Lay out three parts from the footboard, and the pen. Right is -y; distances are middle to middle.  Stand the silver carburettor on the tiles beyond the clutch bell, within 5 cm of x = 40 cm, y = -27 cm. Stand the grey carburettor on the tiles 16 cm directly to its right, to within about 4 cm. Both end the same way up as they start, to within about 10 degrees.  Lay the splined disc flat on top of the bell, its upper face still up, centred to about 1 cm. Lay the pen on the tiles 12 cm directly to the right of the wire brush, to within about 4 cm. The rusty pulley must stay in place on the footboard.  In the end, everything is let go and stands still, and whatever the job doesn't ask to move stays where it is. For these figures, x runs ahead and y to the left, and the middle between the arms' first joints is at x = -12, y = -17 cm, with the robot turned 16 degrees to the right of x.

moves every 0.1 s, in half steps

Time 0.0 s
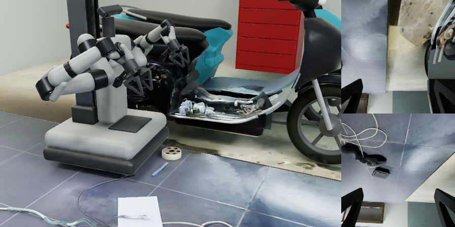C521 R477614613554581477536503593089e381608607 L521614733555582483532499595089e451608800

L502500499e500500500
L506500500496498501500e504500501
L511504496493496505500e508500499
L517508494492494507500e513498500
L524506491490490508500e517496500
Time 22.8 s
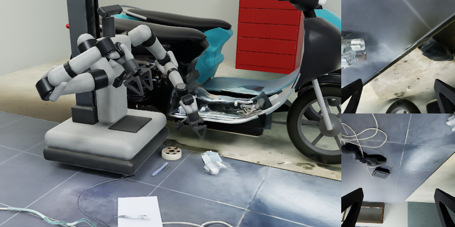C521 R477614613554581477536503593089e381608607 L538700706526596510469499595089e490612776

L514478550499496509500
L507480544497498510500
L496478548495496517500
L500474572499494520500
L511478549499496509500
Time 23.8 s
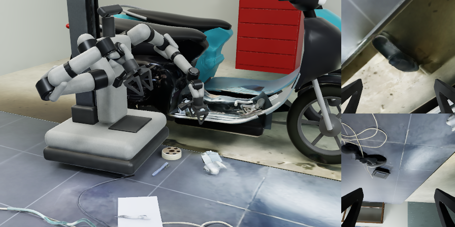C521 R477614613554581477536503593089e381608607 L536691733499599510462490592089e487593787

L494482553500494506500
L492478573503490508500
L499484545503494501500
L500484542507494491500
L493484551511490483500
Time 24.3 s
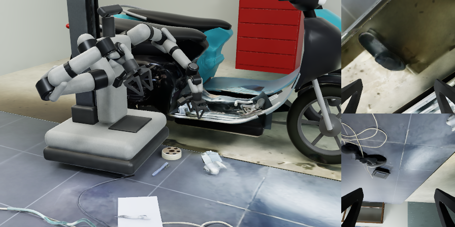C521 R477614613554581477536503593089e381608607 L533687746497599513455487588089e483584790

L486484569513488483500
L486486573515488482500
L485486569515488482500
L483488564513490483500
L483488566515488482500
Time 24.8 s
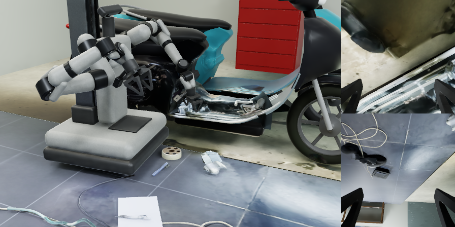C521 R477614613554581477536503593089e381608607 L530684761509596525444484581089e476574794

L478488568515488482500
L477490561514490484500
L480490562513488483500
L480490562514488480500
L477492559514490484500
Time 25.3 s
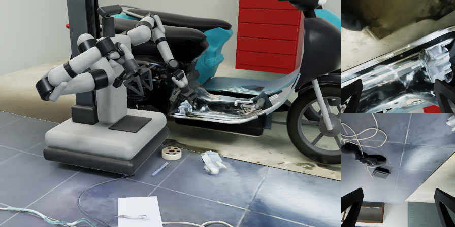C521 R477614613554581477536503593089e381608607 L524681780520589541431483570089e471566794

L479494561514490484500
L483494564516488479500
L481498554514490484500
L484508550509492488500
L494510553508494487500
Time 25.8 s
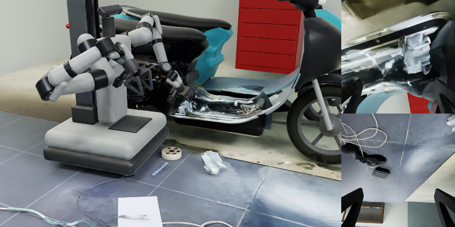C521 R477614613554581477536503593089e381608607 L520680795527580553422486561089e469565794

L492514556509494490500
L493518541506496494500
L502518529502498495500
L502518518501500497500
L503514514
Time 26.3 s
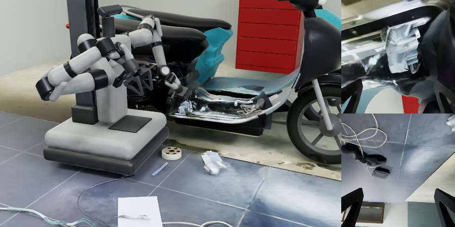C521 R477614613554581477536503593089e381608607 L518684805528576559419486557089e470568795

L503512509501500496500
L505512507
L504512505
L506510504499500498500
L508508505
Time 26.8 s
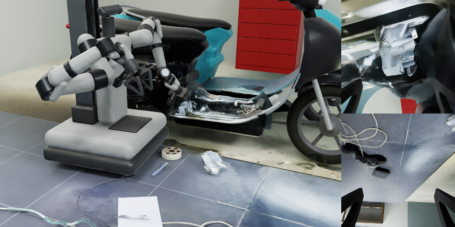C521 R477614613554581477536503593089e381608607 L518686809529575560418487556089e471570795

L508508504501500496500
L507504502
L507504495
L508502493
L509502495
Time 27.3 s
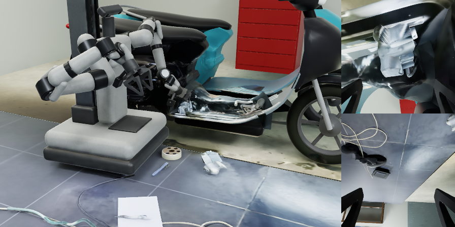C521 R477614613554581477536503593089e381608607 L518686809529574561417487555089e471571795

L507502495
L504500499
hold
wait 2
L511522517500498500500
L516540533500496500500
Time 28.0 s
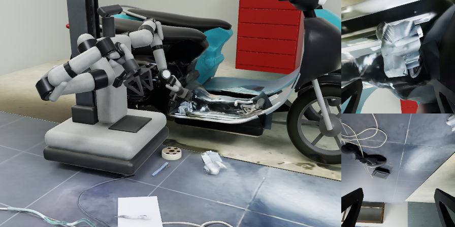C521 R477614613554581477536503593089e381608607 L521688812531573561417489555089e472573795

L507538525
L499536515
L505532515
L507526519
L499518509499498503500
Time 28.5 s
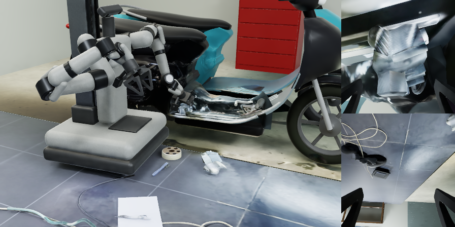C521 R477614613554581477536503593089e381608607 L523695817530573561417488554089e474580795

L498516507
L501516508
L501516508
L499514504
L499512504
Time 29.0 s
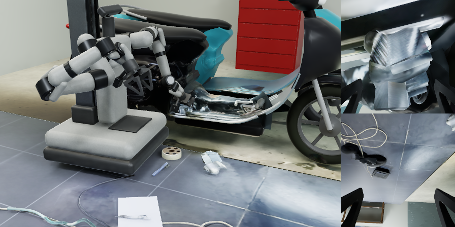C521 R477614613554581477536503593089e381608607 L524698819529573561417488554089e475582795

L500512506
L500514506
L499510504
L498506501
L496504499
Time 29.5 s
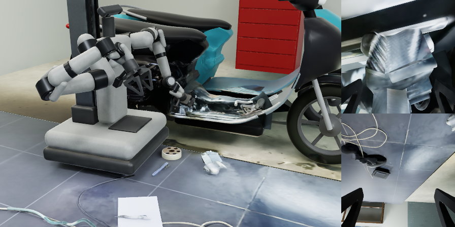C521 R477614613554581477536503593089e381608607 L525700821529573561417488554089e475584795

L497504499498498501460
L497502499498498501460
L499502498500500500460
L501502497500500500460
L499502498498500501460
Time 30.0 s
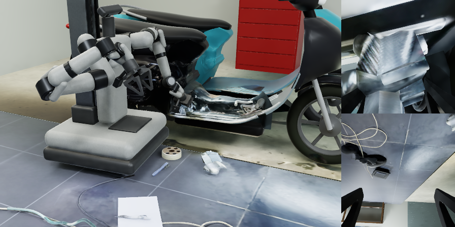C521 R477614613554581477536503593089e381608607 L524700821528573562416488553063e475584795

L501502496498500501460
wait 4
L505482492
L510462488
L520446472
L534428477505498496490
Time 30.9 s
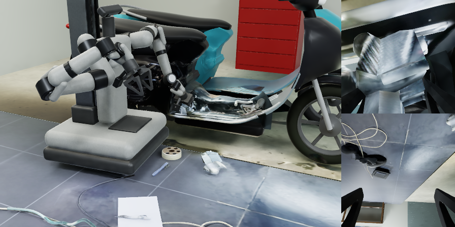C521 R477614613554581477536503593089e381608607 L526695814528576559417488554063e475580795

L536444464505504496490
L530464447504510499490
L523478441504510499490
L516484467501506497490
L517488464501506497490
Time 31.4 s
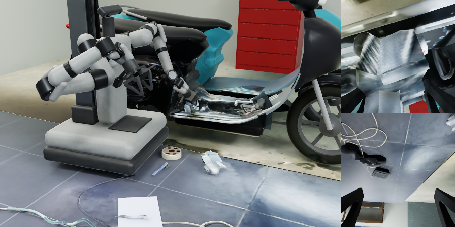C521 R477614613554581477536503593089e381608607 L532689801533575557421488560063e475578795

L518490451504508499490
L522490432502510499490
L516492450499508498490
L519490457501508497490
L522488454503508497490
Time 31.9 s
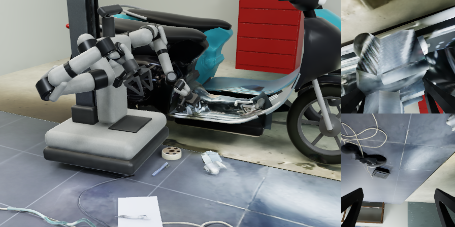C521 R477614613554581477536503593089e381608607 L535689789537574556426487566063e476581795

L525488434501510497490
L522490448499508498490
L522488454501508497490
L522486448503510497490
L526486431501512496490
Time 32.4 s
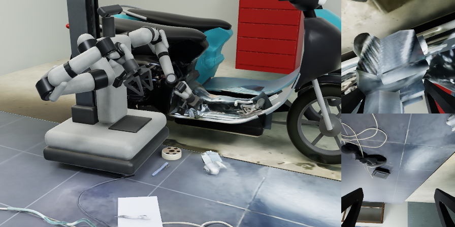C521 R477614613554581477536503593089e381608607 L539689774542574552433486573063e478586793

L521490446497508497490
L518490451499508498490
L519488446503512497490
L523488428501514497490
L517490447499510498490
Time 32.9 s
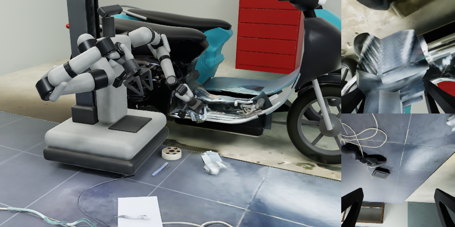C521 R477614613554581477536503593089e381608607 L541689758546575547441487580063e480592791

L516488450501512496490
L518488443503516497490
L516492426501518497490
L511494449499512498490
L508494452501512497490
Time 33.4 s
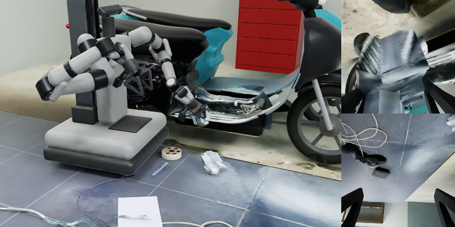C521 R477614613554581477536503593089e381608607 L544688744553575540452487587063e483598788

L508494446504516499490
L510496426502518499490
L508494446499512498490
L508494450501512497490
L508496444504516499490
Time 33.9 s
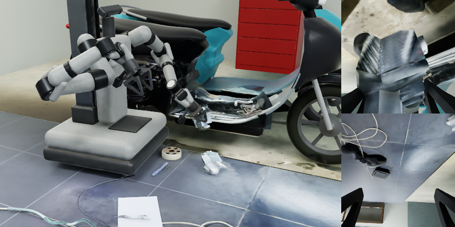C521 R477614613554581477536503593089e381608607 L545689732557575535462486592063e485603785

L507496425501520497490
L506492445499514498490
L506492451501512497490
L508496444504514499490
L509494425501518497490
